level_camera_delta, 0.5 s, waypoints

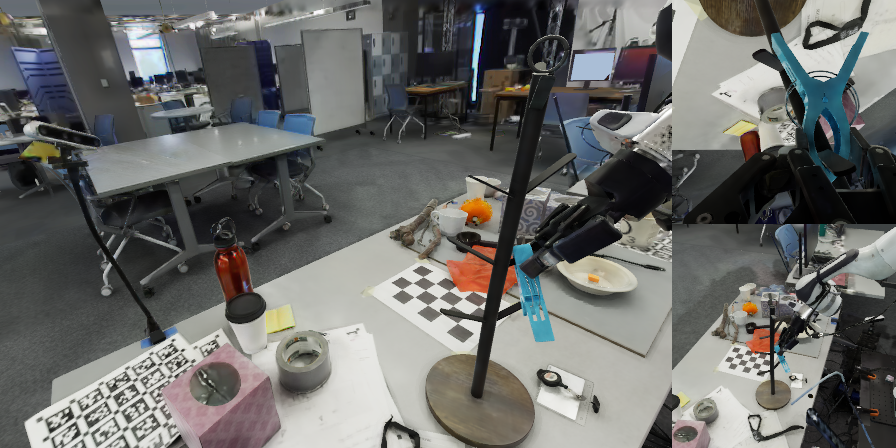R 239 258 371, -69 72 0, -29 -28 -92, 33. Camera 541, -3 44 90, 100 7 0

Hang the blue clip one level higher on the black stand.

R585438497497483497467
